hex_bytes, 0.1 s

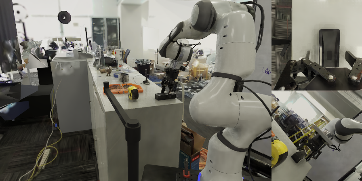R 183 388 1154, -26 96 -9, -30 1 95, 87. Camera 411, 0 30 96, 100 0 0

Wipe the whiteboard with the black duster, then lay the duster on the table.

800800800800800800018
